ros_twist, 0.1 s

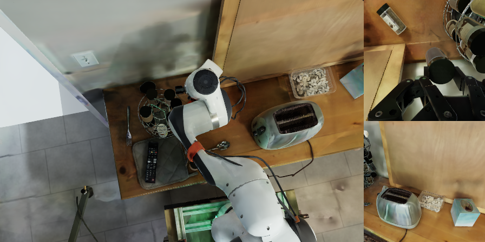R 505 121 263, 26 3 -96, 0 100 3, 43. Camera 121 218 1448, 22 -3 -97, -13 -99 0

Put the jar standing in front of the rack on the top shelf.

twist: {linear: {x: 0.108, y: 0.159, z: 0.107}, angular: {x: -0.02, y: -0.04, z: -0.03}}
gripper: {position: 0.003}
